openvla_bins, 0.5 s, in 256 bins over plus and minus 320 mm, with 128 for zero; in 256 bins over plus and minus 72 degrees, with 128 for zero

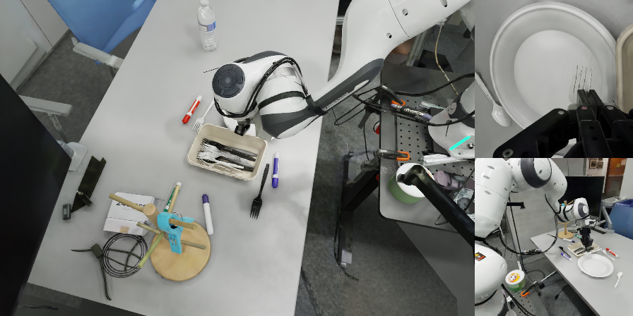R 43 -116 966, 18 11 98, -41 91 -2, 7. Camera 893, -1 -47 -89

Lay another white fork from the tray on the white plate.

137 126 148 128 128 128 0
